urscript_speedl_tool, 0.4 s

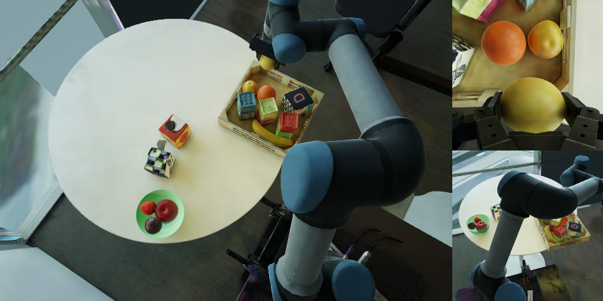R 152 831 565, 0 100 0, -86 0 52, 58. Camera 983, 1 96 28, 100 -1 0

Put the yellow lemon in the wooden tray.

speedl(in_tool([-0.002, 0.001, 0.043, 0.00, 0.00, 0.00]), a=5)
rq_move(202)
